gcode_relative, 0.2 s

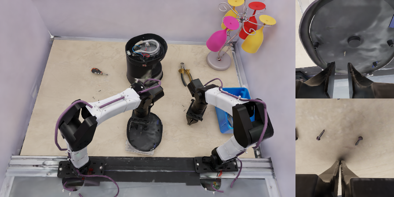R 209 -213 13, -1 -1 -100, -51 -86 1, 4. L 163 42 88, 1 -2 -100, -18 -98 2, 19. Camera -146 61 956, 46 -6 -88, -4 -100 5

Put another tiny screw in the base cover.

T1 G91 G1 X-1.5 Y9.0 Z32.7 A0.1 B-0.1 C0.6 S0.0
T2 G91 G1 X26.1 Y41.1 Z2.6 A-0.2 B-0.2 C-3.1 S19.9
